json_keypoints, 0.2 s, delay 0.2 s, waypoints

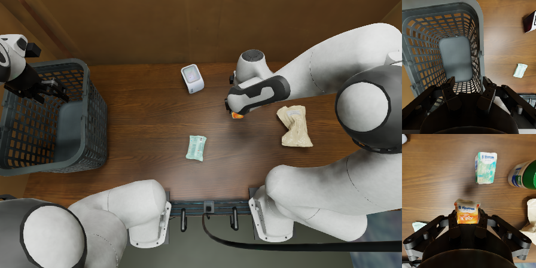R 408 -151 80, -12 -2 -99, 1 -100 2, 48. L 339 503 355, -1 0 -100, 0 -100 0, 72. Camera 7 38 907, 33 -1 -94, -4 -100 0
{"right": {"points": [422.4, -149.1, 199.0, 408.1, -117.3, 79.2, 408.6, -185.5, 80.4]}, "left": {"points": [340.2, 503.1, 475.1, 339.5, 457.1, 355.2, 339.3, 548.7, 355.0]}}

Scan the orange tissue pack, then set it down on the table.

{"right": {"points": [406.3, -163.3, 145.2, 394.0, -136.7, 25.9, 393.8, -188.9, 25.7]}, "left": {"points": [339.9, 503.1, 474.5, 339.8, 456.5, 354.7, 339.8, 548.8, 354.4]}}
